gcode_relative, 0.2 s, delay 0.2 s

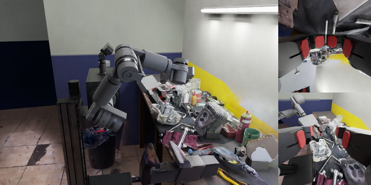R 521 -12 306, 21 86 -47, 97 -24 0, 106. L 527 177 36, 48 -56 -68, 76 65 0, 1. Base. Head 0 45. Camera 103 -1324 724, 14 93 -34, 99 -15 0

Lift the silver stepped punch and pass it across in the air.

T1 G91 G1 X0.0 Y0.0 Z0.0 A0.0 B0.0 C0.0 S105.8
T2 G91 G1 X1.2 Y0.2 Z1.3 A-0.1 B-0.2 C0.1 S28.0
